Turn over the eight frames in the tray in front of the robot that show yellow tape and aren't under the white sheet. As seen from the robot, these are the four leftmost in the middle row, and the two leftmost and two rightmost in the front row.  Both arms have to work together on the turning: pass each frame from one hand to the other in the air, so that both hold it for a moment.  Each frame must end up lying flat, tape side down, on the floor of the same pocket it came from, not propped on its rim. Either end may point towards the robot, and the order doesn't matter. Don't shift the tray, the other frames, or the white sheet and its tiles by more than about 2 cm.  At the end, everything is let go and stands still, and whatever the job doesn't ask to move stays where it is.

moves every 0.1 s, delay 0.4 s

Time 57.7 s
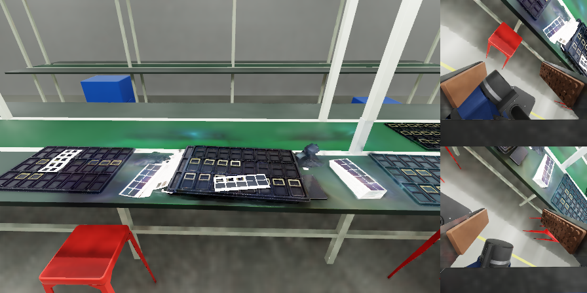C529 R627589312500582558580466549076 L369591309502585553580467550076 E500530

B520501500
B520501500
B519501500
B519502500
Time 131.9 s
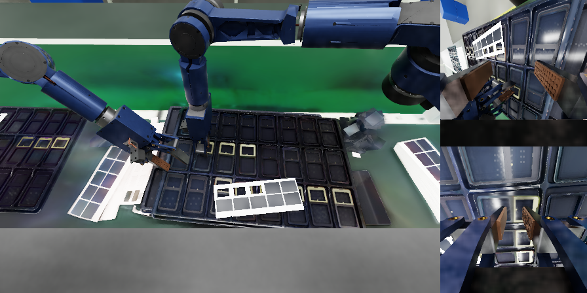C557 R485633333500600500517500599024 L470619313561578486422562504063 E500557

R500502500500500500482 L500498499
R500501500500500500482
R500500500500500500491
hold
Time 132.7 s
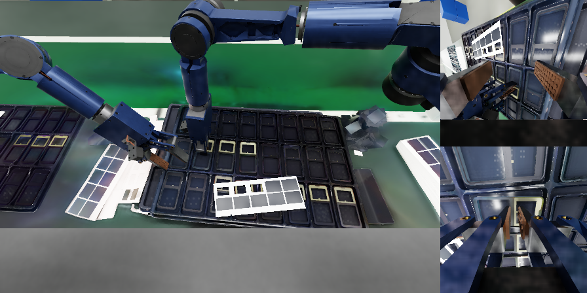C557 R484633331500600500517500599011 L470617311561578486422562504063 E500557

R501484499502500505500 L503491504498500490500
R501481498503501510500 L503489504498501487500
R503477495504502513500 L503487504496501485500
R504474495504502515500 L503486505496501484500
R505475491504501515500 L504485506496501484500
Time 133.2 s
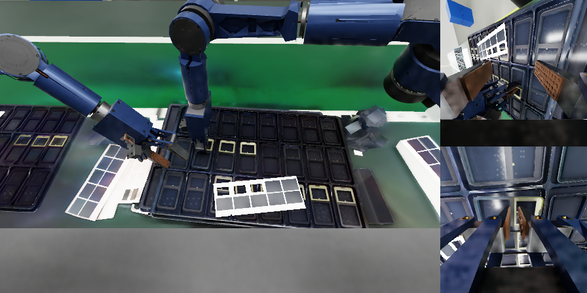C557 R484631330498600500517500599011 L471614311566573484426567506063 E500557

R505474494505503516500 L504486506496502484500
R506475494505503516500 L504485505496502484500
R505476492504503516500 L504485506496501484500
R505476491504503516500 L504486506496501484500
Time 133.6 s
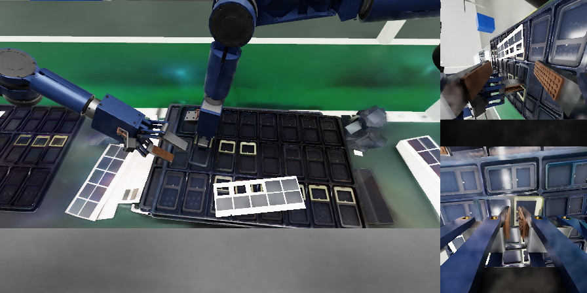C557 R484621327477597506520499598011 L473607313581555479445583505063 E500557

R504475490505502516500 L505486505497502484500
R503475490505502516500 L505486505497502484500
R503475490504502516500 L504486505496502484500
R504475492504503516500 L504486506496502483500
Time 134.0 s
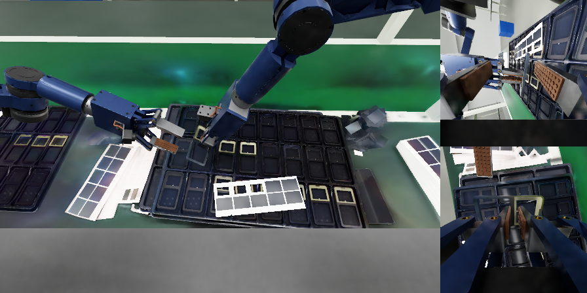C557 R485610323454588514525498597010 L474600316591532474467595501063 E500557

R503476490504502516500 L505486506497502483500
R501476491505501515500 L505486505497502484500
R499475494505502516500 L505486505497502484500
R499476495505502516500 L504487504497502485500
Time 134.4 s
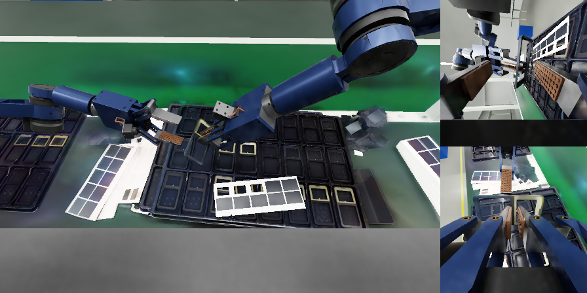C557 R486599318435573522529498596008 L476592318595506470493600497063 E500557

R498477496506502515500 L504488504497502487500
R496481499506502513500 L504490504498501490500
R495485499505501512500 L503492503498501492500
R497493499502500506500 L502496501499500496500
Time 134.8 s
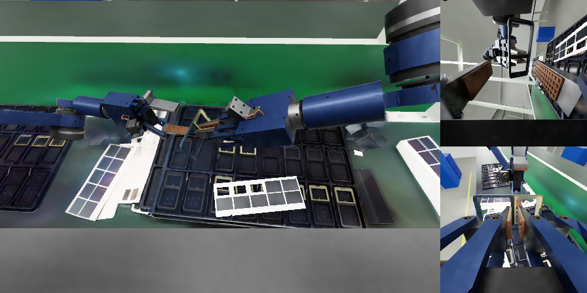C557 R486587315420552529533500594008 L478585321592481467518598492063 E500557

hold
hold
hold
hold
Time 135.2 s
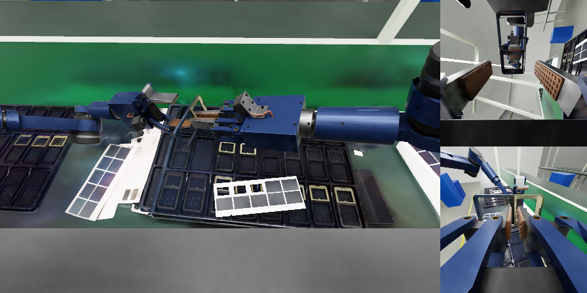C557 R484579315412534534536500593008 L479581322588466466532594489063 E500557

L505499498
L511497496499501500500
L512496496
L512497495
L512496495499501500500
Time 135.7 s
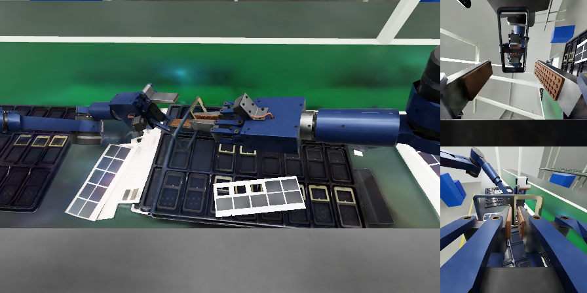C557 R484579314412534534536499593008 L480581322588466467532594489063 E500557

L509497496
L505498497
L504499498
L502500499500500500479
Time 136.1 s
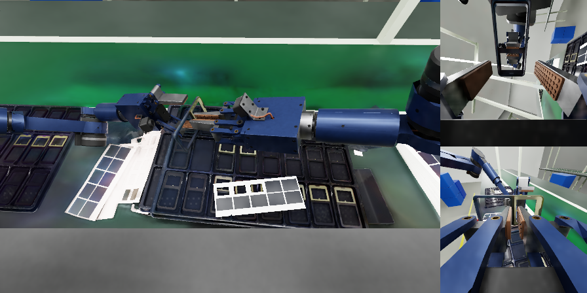C557 R484579314412534534536499593008 L484580320588466466531594487063 E500557

L500500500500500500479
L500500500500500500485
L500500500500500500495
L500501500500500500495
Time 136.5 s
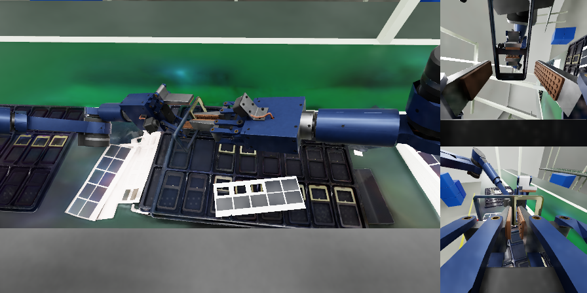C557 R484579314412534534536499593008 L487579319588466466531594486061 E500557

L501501500500500500495
L500500500500500500505
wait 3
R500501500500500500511
R500501500500500500511
R500501500499500500508
hold
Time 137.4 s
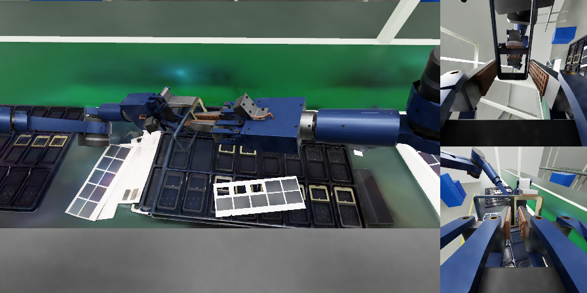C557 R484580314412534534536500593010 L487579319588465466532594486048 E500557

hold
hold
hold
R505499498499500497500 L497503502502499506500
